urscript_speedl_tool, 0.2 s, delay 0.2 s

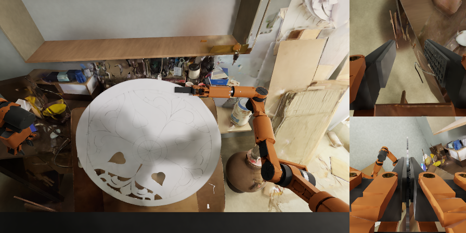R 17 410 502, -100 -4 0, -2 50 86, 2. L -641 637 376, -42 90 11, 27 0 96, 37. Base. Camera 800, 1 75 66, 100 -1 0

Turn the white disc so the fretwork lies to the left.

speedl(in_tool([-0.103, 0.075, -0.023, -0.04, 0.04, 0.24]), a=5) # right
rq_move(255) # right
speedl(in_tool([-0.197, 0.024, -0.105, 0.06, 0.06, -0.17]), a=5) # left
rq_move(171) # left
set_base([0.000, 0.000, 0.00])
